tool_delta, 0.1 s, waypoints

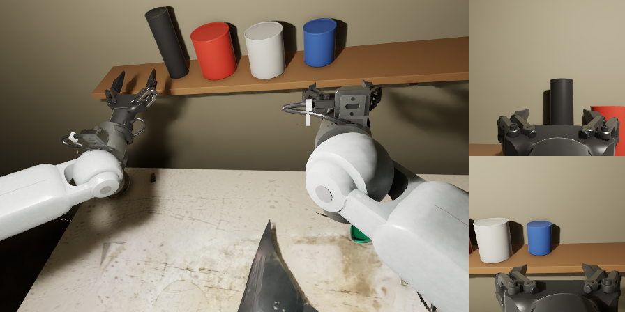R 137 380 515, 18 26 95, 98 0 -19, 89. L -321 360 671, 19 -26 95, 98 0 -19, 89. Camera 894, -15 72 68, 98 20 0

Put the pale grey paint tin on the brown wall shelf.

R500499500500500500500 L498499494500498500501
